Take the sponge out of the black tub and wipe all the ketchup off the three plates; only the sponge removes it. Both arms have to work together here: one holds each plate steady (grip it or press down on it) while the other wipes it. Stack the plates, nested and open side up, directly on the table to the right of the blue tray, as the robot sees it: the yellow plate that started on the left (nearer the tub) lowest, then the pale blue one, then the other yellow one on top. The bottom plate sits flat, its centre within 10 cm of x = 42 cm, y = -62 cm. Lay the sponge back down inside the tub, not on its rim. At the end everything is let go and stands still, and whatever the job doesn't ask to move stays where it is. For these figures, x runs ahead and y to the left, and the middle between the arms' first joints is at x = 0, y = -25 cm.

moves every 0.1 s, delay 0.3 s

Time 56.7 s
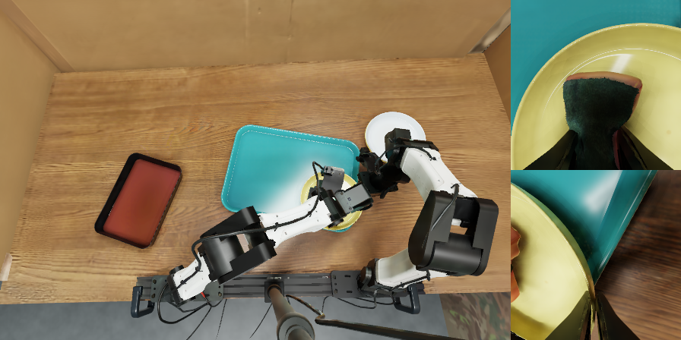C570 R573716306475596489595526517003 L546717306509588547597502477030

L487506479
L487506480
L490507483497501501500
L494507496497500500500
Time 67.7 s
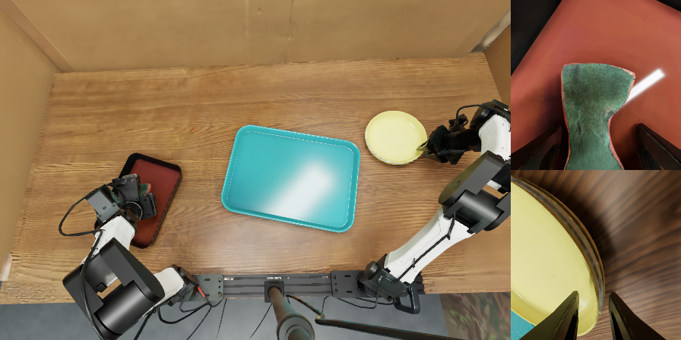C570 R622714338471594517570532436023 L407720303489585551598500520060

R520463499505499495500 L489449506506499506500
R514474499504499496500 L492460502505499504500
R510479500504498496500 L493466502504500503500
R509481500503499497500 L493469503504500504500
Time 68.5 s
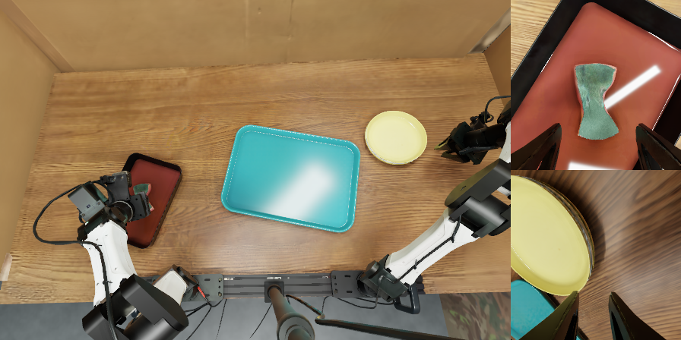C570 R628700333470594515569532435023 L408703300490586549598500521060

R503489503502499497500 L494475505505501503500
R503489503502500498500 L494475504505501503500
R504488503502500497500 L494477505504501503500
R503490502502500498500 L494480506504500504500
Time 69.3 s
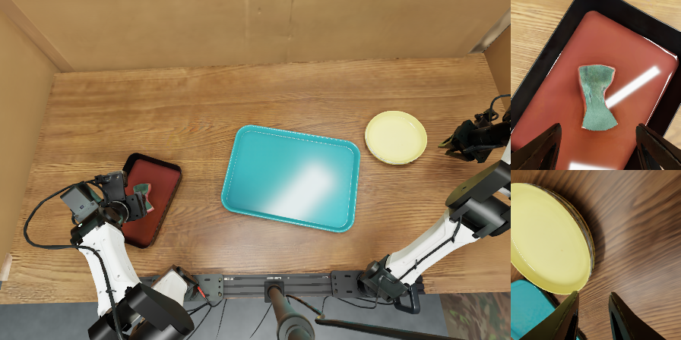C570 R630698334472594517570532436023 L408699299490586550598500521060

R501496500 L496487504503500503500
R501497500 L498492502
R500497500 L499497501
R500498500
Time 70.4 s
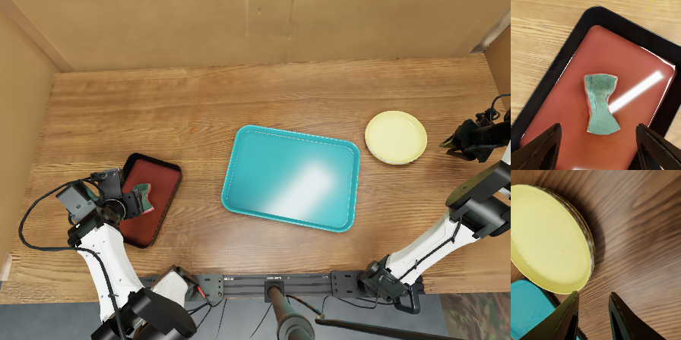C570 R630697334472594518570532436023 L407695300487584553598502521060

hold
hold
hold
hold
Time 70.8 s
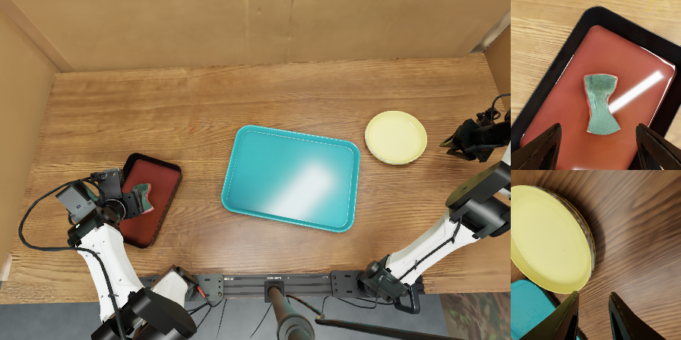C570 R630697334473594518570532436023 L407695300487584553598502521060

hold
hold
hold
hold
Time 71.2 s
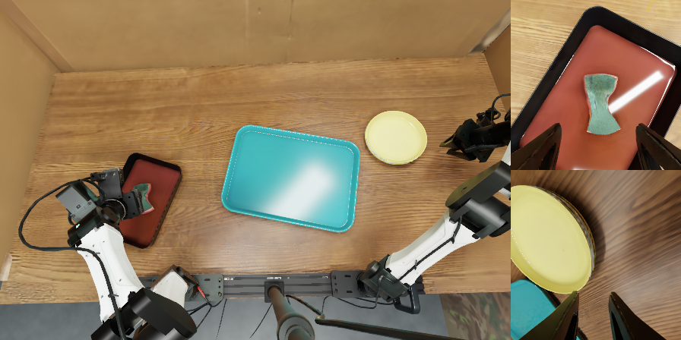C570 R630697334473594518570532436023 L407695300487584553598502521060

hold
hold
hold
hold
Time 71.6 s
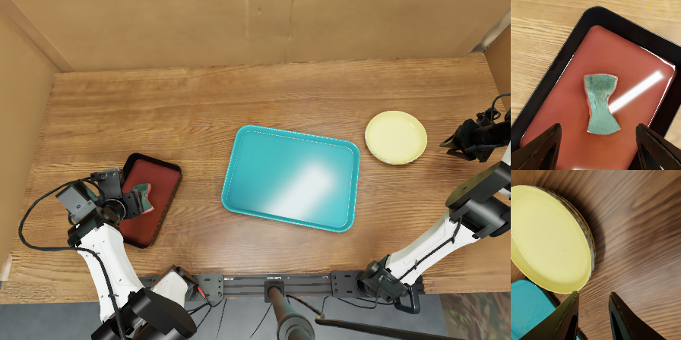C570 R630697334473594518570532436023 L407695300487584553598502521060

done
